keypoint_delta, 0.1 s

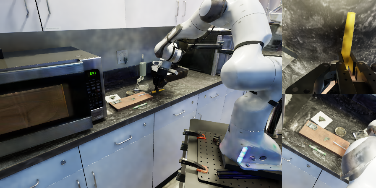R 109 464 1097, -29 93 -22, 60 0 -80, 15. Camera 496, 0 41 91, 100 1 0

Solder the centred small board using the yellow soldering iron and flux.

R491509505502495478484495503
